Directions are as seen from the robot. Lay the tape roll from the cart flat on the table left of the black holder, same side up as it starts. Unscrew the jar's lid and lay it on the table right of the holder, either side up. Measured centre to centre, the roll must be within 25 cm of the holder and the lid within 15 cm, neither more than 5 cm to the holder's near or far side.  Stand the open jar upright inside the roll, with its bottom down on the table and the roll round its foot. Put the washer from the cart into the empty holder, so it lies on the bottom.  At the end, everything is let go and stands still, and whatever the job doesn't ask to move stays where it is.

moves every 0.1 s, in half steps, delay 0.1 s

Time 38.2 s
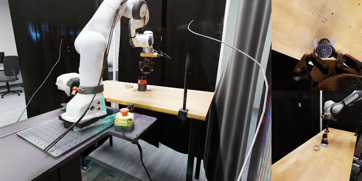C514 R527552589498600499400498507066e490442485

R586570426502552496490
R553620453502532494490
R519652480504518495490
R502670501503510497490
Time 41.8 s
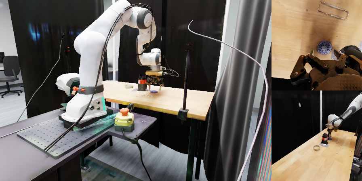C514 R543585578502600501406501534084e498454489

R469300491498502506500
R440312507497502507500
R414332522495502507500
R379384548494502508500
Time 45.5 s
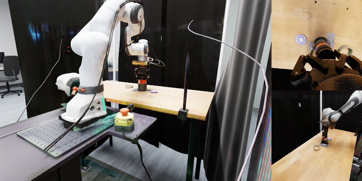C514 R516569595499600500408500538084e486447494

R499500502500500500460
R499500502500500500460
R503500499500500500460
R504500500500500500460
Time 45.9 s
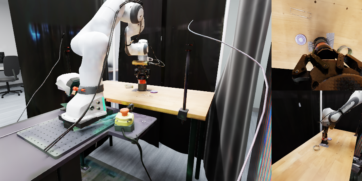C514 R515568595499600500407500538072e485447494

R504498500500500500460
R504476500
R504454500
R503428499
R502400501
R501380498
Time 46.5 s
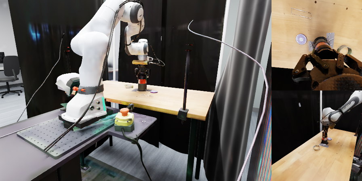C514 R516566596500600500408500538072e485446494

R502370496
R490368502501498503490
R482372507503496503490
R440408537511490500490
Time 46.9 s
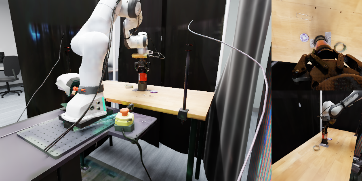C514 R516552596502600501408502540072e481440491

R398442565518484499490
R363476587524480500490
R344496599528480497490
R350510596528482495490
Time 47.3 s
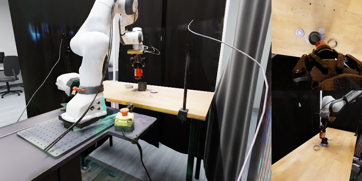C514 R503545605504599510406500533072e476437490

R364518594530484491490
R412540569522488494490
R454562546514494497490
R493562527507498499490
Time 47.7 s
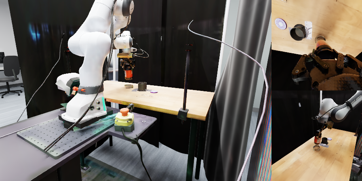C514 R482550616505597522403500525072e471438495

R512554523
R512530523
R507512525
R500494526
